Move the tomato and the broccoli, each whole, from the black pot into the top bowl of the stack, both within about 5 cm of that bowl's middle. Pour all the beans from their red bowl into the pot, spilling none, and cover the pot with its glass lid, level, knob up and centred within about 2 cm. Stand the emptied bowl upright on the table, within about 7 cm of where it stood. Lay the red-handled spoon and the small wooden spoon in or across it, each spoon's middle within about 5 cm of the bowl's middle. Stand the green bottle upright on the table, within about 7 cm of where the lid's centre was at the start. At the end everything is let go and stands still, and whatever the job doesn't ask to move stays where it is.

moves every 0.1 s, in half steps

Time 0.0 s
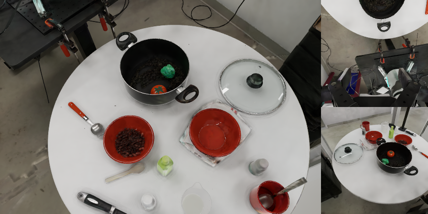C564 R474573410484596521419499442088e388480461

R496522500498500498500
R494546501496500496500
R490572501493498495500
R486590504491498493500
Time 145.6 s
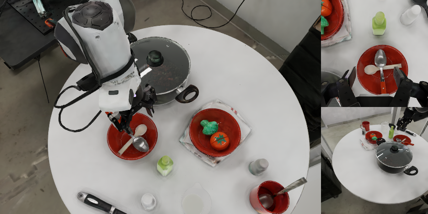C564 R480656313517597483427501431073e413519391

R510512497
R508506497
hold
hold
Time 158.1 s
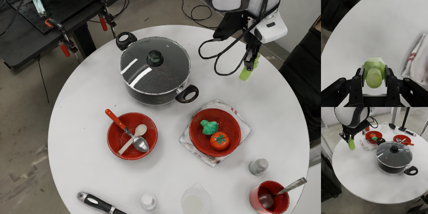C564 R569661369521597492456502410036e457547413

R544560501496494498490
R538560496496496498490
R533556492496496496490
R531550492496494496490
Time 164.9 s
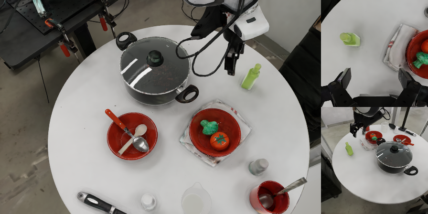C564 R551650360521597490457500410088e446528408

R483482496
R488484497
R490484497
R492484497
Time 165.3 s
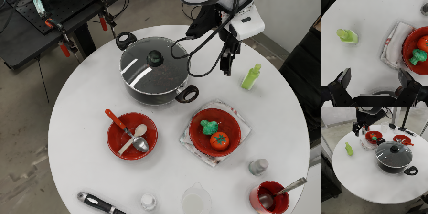C564 R548648359521597490457499410088e444525408

R494484497
R498486498
R502490502
R506492503
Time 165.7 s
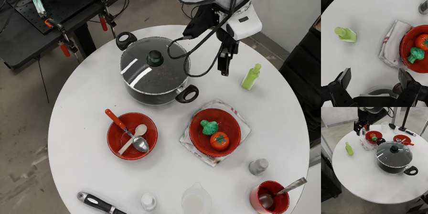C564 R546647358521597490457499410088e443524408

R508492503
R510492503
R510492501
R510492501
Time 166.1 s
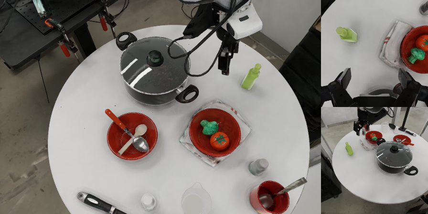C564 R547647359521597490458500409088e443524408

R508496499
R506498499
R504500500
R504500500
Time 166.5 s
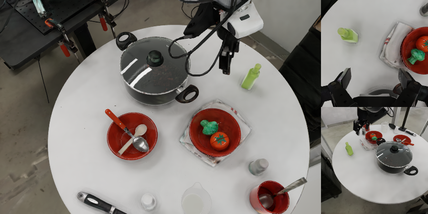C564 R547646359522597490458500409088e442524408

R504500498
R504502498
hold
hold
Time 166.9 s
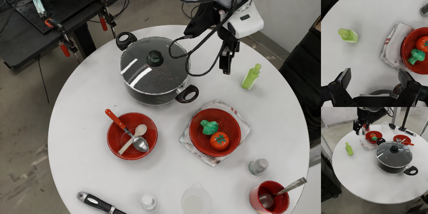C564 R547646359522597490458500409088e442524407

hold
hold
hold
hold
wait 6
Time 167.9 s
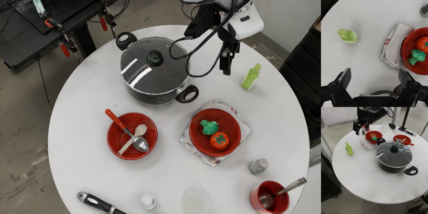C564 R547647358522597490458501409088e443524407

hold
hold
hold
hold
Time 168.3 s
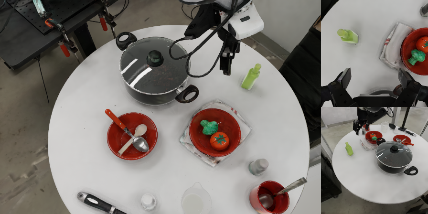C564 R547647358522597490458501409088e443524407

hold
hold
hold
hold
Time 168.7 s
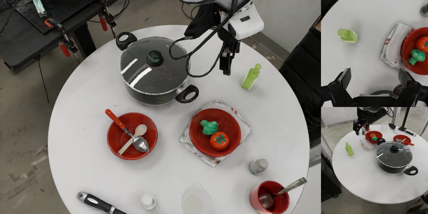C564 R547647358522597490458500409088e443524407

hold
hold
hold
hold
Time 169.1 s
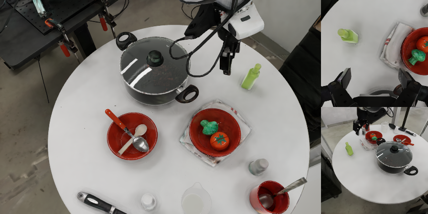C564 R547647359522597490458500409088e443524407

done
